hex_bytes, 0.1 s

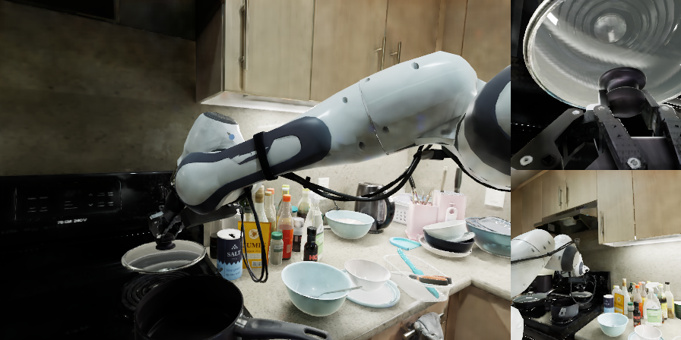R -219 244 600, -43 84 31, -62 -3 -78, 35. Camera 442, 0 11 99, 100 -3 0

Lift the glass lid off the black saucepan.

85180087A7FB806801FFF
